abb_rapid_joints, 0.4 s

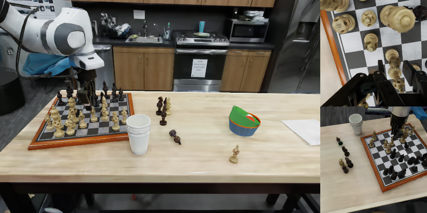R joints -6 5 -1 -125 0 130 70, 540 -64 95, -2 0 -100, 97 23 -2, 35. Camera -66 -458 481, 85 16 -49, 20 -98 3
MoveAbsJ [-5.7,4.6,-1.1,-124.8,-0.2,130.0,69.7], vmax, fine, tool0;
g_MoveTo 35.2;

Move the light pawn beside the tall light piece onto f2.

MoveAbsJ [-5.6,8.4,-1.1,-125.2,-0.1,135.3,70.0], vmax, fine, tool0;
g_MoveTo 36.1;
